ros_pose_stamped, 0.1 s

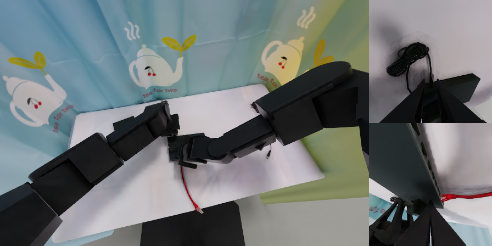R 409 48 37, 25 38 -89, -96 19 -18, 0. L 505 83 23, 3 -25 -97, 10 -96 25, 24. Base. Camera 219 28 594, 51 1 -86, -1 -100 -2
right_pose: {position: {x: 0.4090, y: 0.0483, z: 0.0374}, orientation: {x: -0.631, y: 0.740, z: 0.066, w: 0.224}}
right_gripper: {position: 0.0000}
left_pose: {position: {x: 0.5045, y: 0.0830, z: 0.0232}, orientation: {x: 0.991, y: 0.051, z: 0.009, w: 0.126}}
left_gripper: {position: 0.0242}
base: {forward: 0.0000, left: 0.0000, turn_left: 0.000}

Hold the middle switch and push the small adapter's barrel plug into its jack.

right_pose: {position: {x: 0.4038, y: 0.0387, z: 0.0441}, orientation: {x: -0.628, y: 0.749, z: 0.053, w: 0.205}}
right_gripper: {position: 0.0130}
left_pose: {position: {x: 0.5043, y: 0.0889, z: 0.0392}, orientation: {x: 0.991, y: 0.055, z: 0.003, w: 0.125}}
left_gripper: {position: 0.0254}
